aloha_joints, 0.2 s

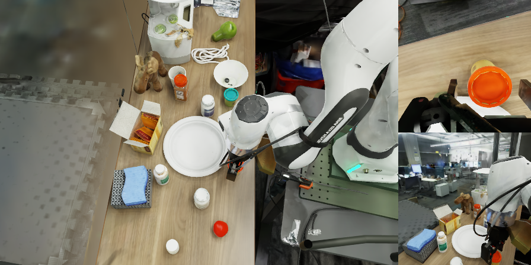R joints 3 4 19 -155 -6 158 32, 375 162 52, 0 -1 -100, 8 100 -1, 72. Camera 387 543 1000, 12 -43 -89, -97 -26 0
[0.054, 0.064, 0.336, -2.704, -0.110, 2.757, 0.561, 0.87]

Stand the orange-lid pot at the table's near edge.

[0.054, 0.072, 0.330, -2.707, -0.115, 2.769, 0.561, 0.86]
